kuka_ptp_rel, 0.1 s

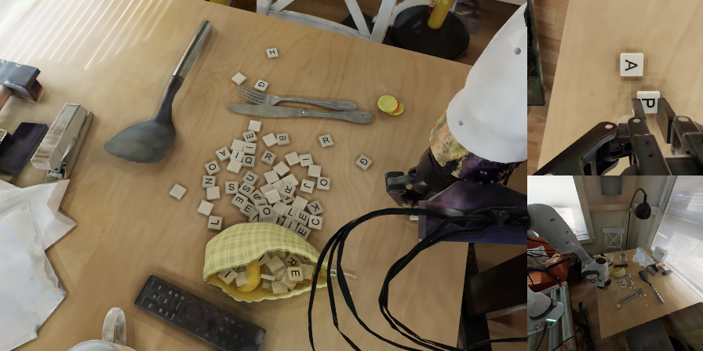R joints 21 17 -19 -150 17 164 76, 415 -12 24, -2 -2 -100, 100 3 -3, 17. Camera 620 214 539, 4 -45 -89, -100 -7 -1

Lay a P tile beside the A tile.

PTP_REL {A1 -0.28, A2 0.34, A3 0.61, A4 -0.10, A5 0.88, A6 0.52, A7 -0.43}
GRIP(0.0)
